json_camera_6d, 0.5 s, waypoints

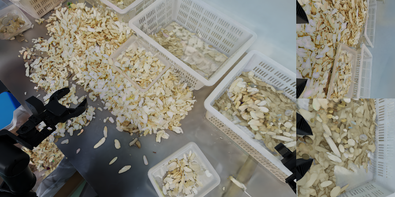R 485 189 556, 43 -5 90, 70 65 -29, 44. L -293 -26 694, 49 -65 58, 86 46 -22, 94. Camera 815, 0 -39 -92
{"right": {"position": [0.485, 0.189, 0.556], "rotation": [0.574, -0.755, -0.319, 0.697, 0.654, -0.295], "gripper": 0.044}, "left": {"position": [-0.293, -0.026, 0.694], "rotation": [0.126, -0.610, -0.782, 0.862, 0.458, -0.218], "gripper": 0.094}}

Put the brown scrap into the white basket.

{"right": {"position": [0.518, 0.189, 0.599], "rotation": [0.644, -0.681, -0.349, 0.608, 0.732, -0.306], "gripper": 0.041}, "left": {"position": [-0.293, -0.026, 0.694], "rotation": [0.126, -0.610, -0.782, 0.862, 0.458, -0.218], "gripper": 0.094}}
